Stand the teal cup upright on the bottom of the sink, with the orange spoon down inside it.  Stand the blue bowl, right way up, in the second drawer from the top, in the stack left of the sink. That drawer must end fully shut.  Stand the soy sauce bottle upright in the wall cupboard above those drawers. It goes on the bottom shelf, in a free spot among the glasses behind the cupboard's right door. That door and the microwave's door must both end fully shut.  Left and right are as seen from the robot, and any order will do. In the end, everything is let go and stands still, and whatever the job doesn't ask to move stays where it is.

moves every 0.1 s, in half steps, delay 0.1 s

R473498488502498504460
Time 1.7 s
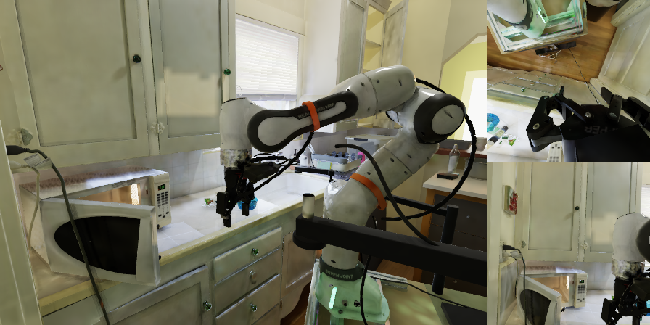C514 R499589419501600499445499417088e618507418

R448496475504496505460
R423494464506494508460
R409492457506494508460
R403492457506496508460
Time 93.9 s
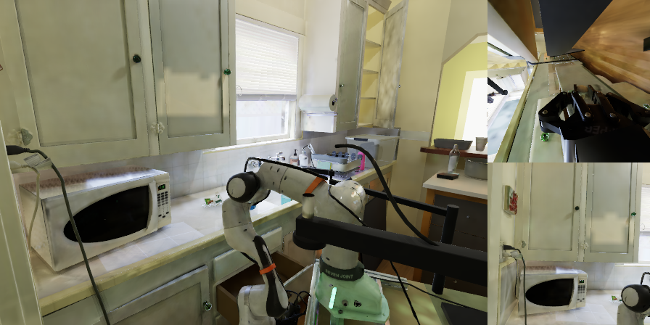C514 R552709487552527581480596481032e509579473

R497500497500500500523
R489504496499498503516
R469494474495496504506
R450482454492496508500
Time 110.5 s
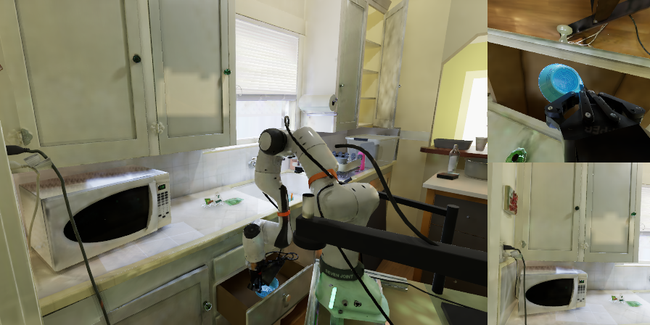C514 R520709496510597522442524422003e543539495

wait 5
R504500498
hold
hold
hold
hold
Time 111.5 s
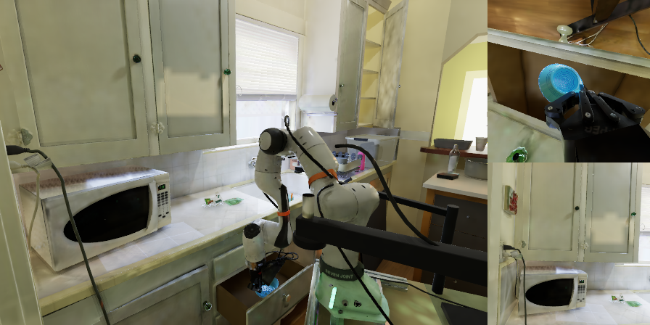C514 R520709496510597522442524422003e543539495

hold
R501522502
R501542502501500502497
R501544502
R498558501
R496562500
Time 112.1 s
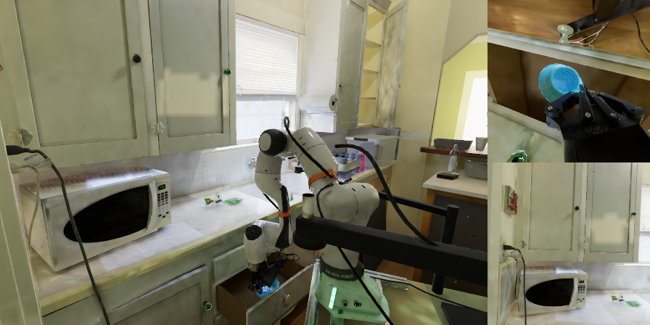C514 R521711496510597523442525422003e543541496

R492562501
R491554500498500501497
R491550500
R494544501
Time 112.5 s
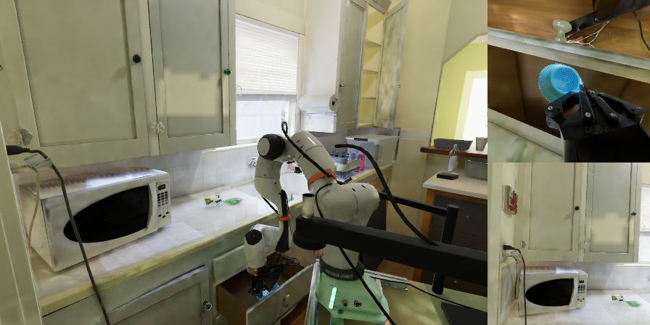C514 R521716496509597523442524422003e542546498

R494542501
R496538500
R496538500
R497538497
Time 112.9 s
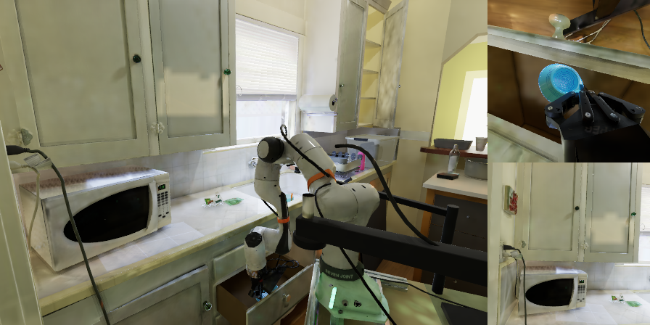C514 R521719496509597523442524422003e542549500

R497540497
R497536497
R497530497
R497526497
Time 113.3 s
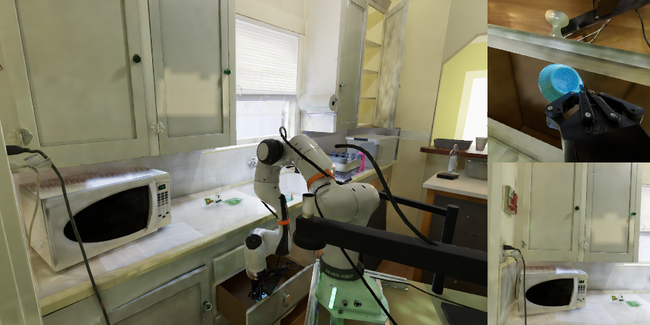C514 R521721496509597523442524422003e542551500

R497522499
R497522499
R497522499
R497520497
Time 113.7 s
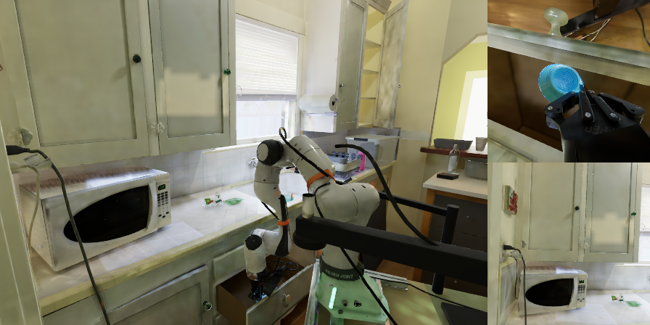C514 R521721496509597523442524422003e542551500

R498516496
R499510498
R501506497
R501506497
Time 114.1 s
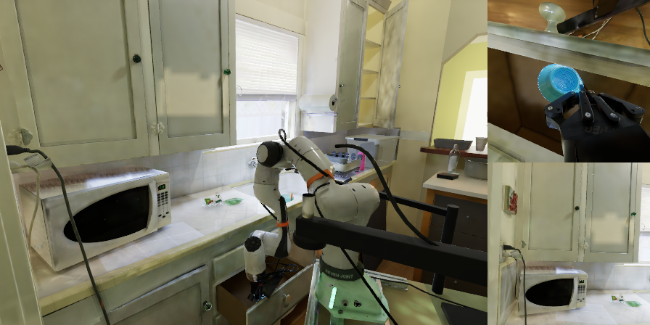C514 R520723496509597523442524422003e541553501

R502502499500500500527
R502500499500500500527
R502498499500500500526
R502494499500500500516
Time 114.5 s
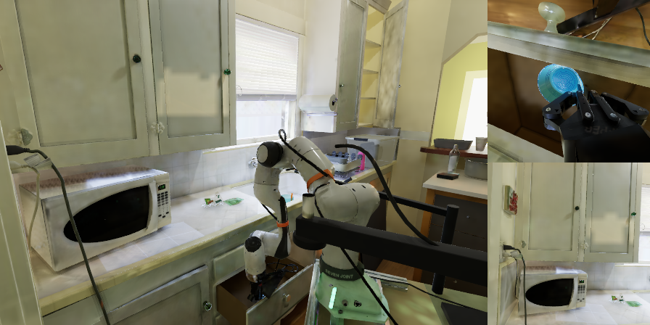C514 R520723496509597523442524422018e541553501

R499458492502500499507
R495426485
R498386475510498498470
R505352467519496494470
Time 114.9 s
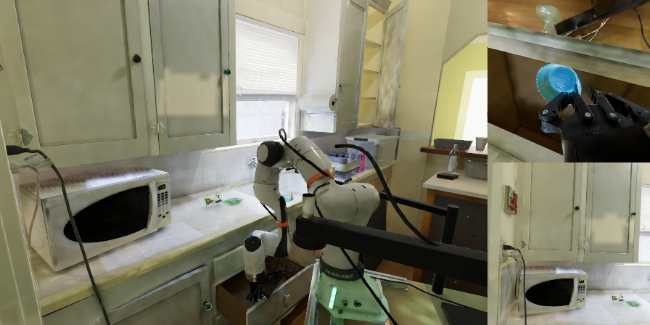C514 R519721495508597523442523422029e541551500

R522332455534494487473
R526362465529496487483
R535360456537494486493
R552382453539500483500
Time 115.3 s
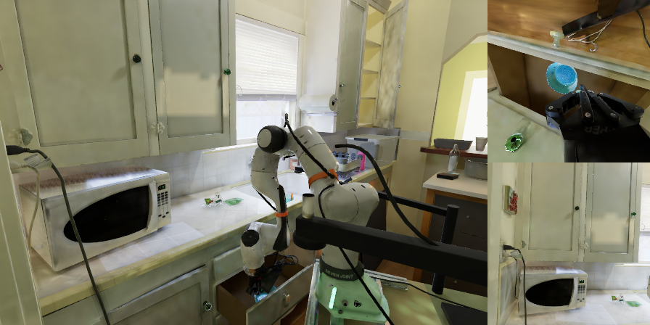C514 R518705489511594533445533423000e540536491

R566396447540504482500
R558420457531504486500
R562436458528508488500
R568448460527512486500
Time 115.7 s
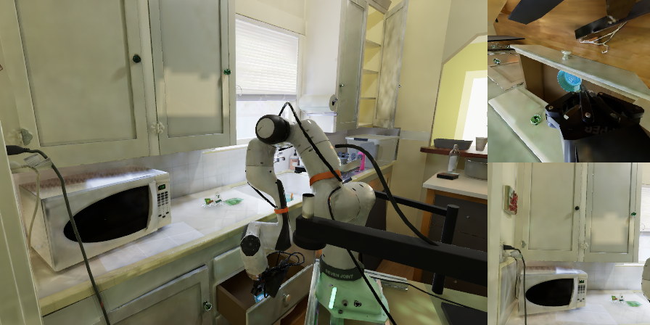C514 R525694481518586548448549430000e535527479

R576464454530516483500
R576476445531516480500
R561510450531514480500
R548542455528512479500
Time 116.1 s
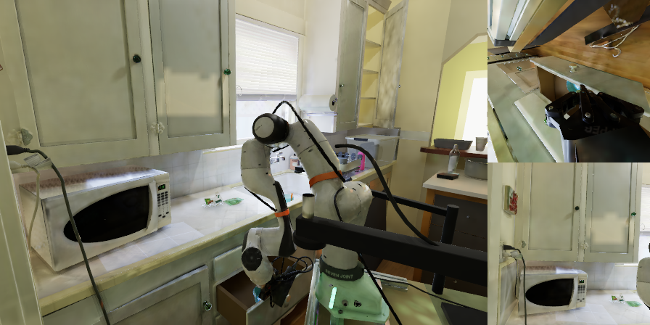C514 R534690475528577557448562442000e529528473

R530572469524510479500
R516592482519510479500
R499592507516510482500
R486584528516508487500
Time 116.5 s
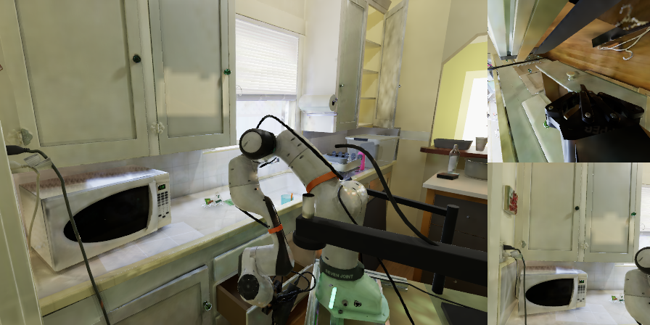C514 R537698470535568565452572450000e518542471

R473556549512504493500
R463528560510500498500
R452508569511490504500
R438496579512480508500
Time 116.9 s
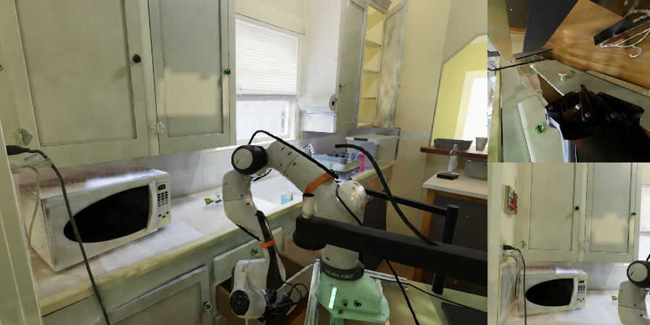C514 R534708474538564567452576456000e512553471

R424490590515470515500
R416486593520466520500
R414482592524464525500
R413478590525462526500
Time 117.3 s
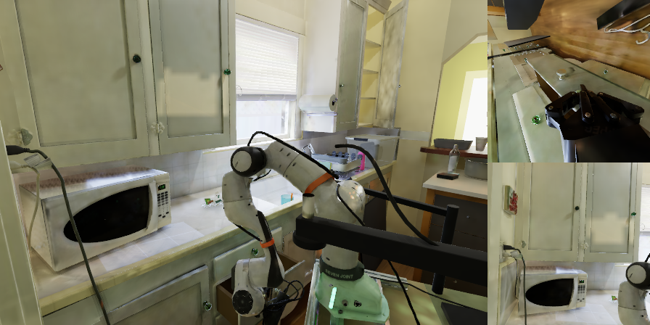C514 R526710484525562574452574454000e512554470

R414478588525462526500
R415478585526462526500
R414478583526464526500
R414480583526464526500
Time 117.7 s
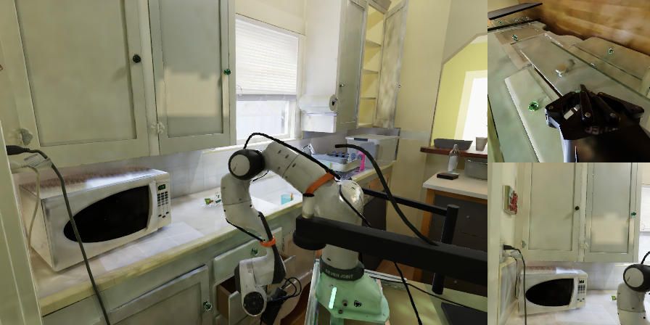C514 R515709496503556583450572452000e510555467

R422484576520472520500
R428484571515480513500
R447484549509488507500
R458484540508492503500
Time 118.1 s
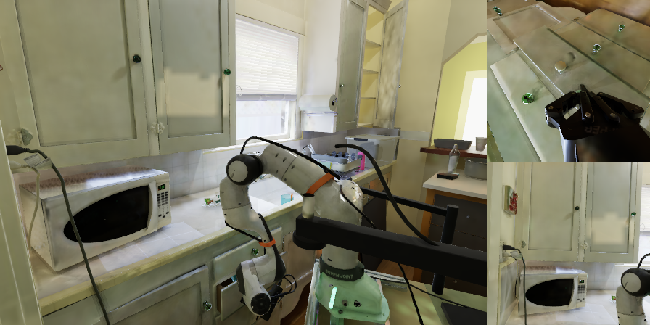C514 R506709505487549586449571451000e508558466

R466486532505494502500
R470488531504496500500
R471488532
R469490533
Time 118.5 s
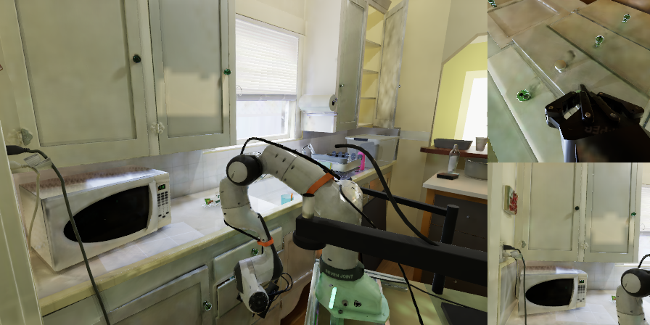C514 R502708508484547587448571452000e508558466

R469490533
R471490532
R472490532502496495500
R475492528501496493500
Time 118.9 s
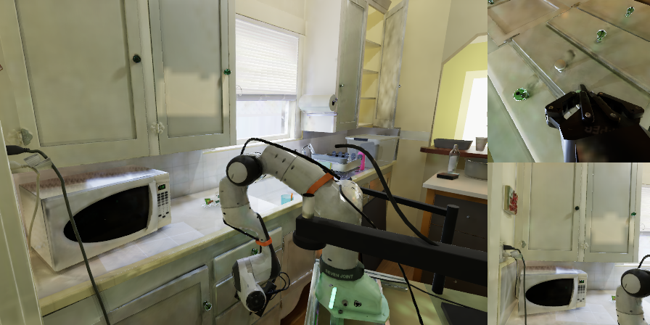C514 R499708511484546587447570453000e509558467

R477492527501496493500
R477492527500496491500
R479492527499496492500
R479492527499496494500
